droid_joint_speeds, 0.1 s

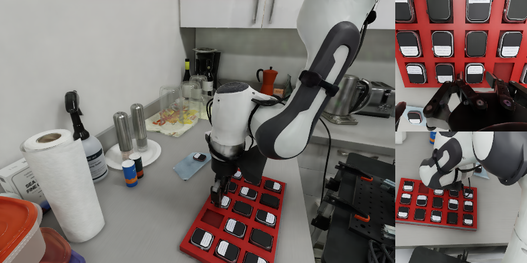R joints 20 32 9 -128 -17 159 30, 456 279 32, 0 0 -100, -24 97 0, 55. Camera 248 645 483, 56 -67 -48, -76 -65 2

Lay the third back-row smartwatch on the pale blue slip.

[-0.01, 0.00, 0.01, 0.00, -0.01, 0.00, 0.01, 0.37]
